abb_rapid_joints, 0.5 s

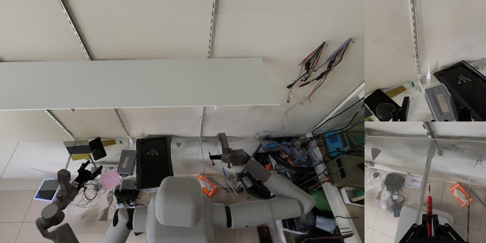R joints 121 82 -127 -127 135 40 -34, 371 -206 53, 36 39 -85, 21 -92 -33, 9. L joints 63 28 -93 -126 -64 34 -60, 256 441 253, 89 -38 -24, -39 -92 1, 70. Camera -98 -10 1182, 55 -1 -83, -2 -100 0
T_ROB_R: MoveAbsJ [121.2,82.5,-127.1,-127.3,135.4,40.1,-34.0], vmax, fine, tool0;
T_ROB_R: g_MoveTo 8.5;
T_ROB_L: MoveAbsJ [62.6,27.9,-92.6,-125.7,-64.1,33.6,-59.7], vmax, fine, tool0;
T_ROB_L: g_MoveTo 70.2;

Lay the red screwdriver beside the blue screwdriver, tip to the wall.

T_ROB_R: MoveAbsJ [118.9,82.1,-129.2,-127.1,134.4,35.3,-34.5], vmax, fine, tool0;
T_ROB_R: g_MoveTo 0.0;
